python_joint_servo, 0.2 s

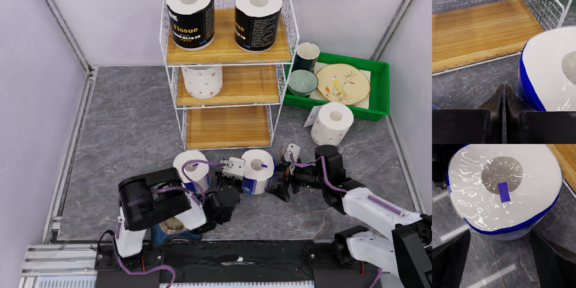R joints 18 64 17 12 -42 -21, 217 -118 72, 35 84 -42, 91 -42 -7, 77. L joints -69 111 31 68 -54 -8, 264 -4 63, 96 -24 -14, -25 -97 -2, 0. Camera -155 24 956, 49 3 -87, 0 -100 -3
right.servo_j([0.320, 1.126, 0.293, 0.213, -0.739, -0.374])
right.gripper.move(0.077)
left.servo_j([-1.203, 1.945, 0.546, 1.188, -0.936, -0.138])
left.gripper.move(0.000)

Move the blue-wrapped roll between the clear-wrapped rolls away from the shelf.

right.servo_j([0.372, 1.216, 0.283, 0.420, -0.696, -0.343])
right.gripper.move(0.076)
left.servo_j([-1.197, 2.004, 0.568, 1.270, -0.919, -0.148])
